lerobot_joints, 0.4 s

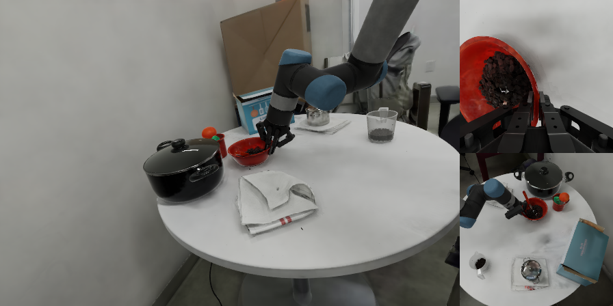R joints -199 -43 103 -169 -76 56, 708 -39 51, 38 13 -92, -87 -28 -40, 6. Camera 221 449 361, 76 -51 -40, -62 -75 -22
{"j1.pos": -199.0, "j2.pos": -42.7, "j3.pos": 102.6, "j4.pos": -168.9, "j5.pos": -76.0, "j6.pos": 55.5, "grip.pos": 7}

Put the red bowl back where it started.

{"j1.pos": -199.1, "j2.pos": -42.5, "j3.pos": 102.9, "j4.pos": -170.0, "j5.pos": -75.7, "j6.pos": 55.5, "grip.pos": 35}
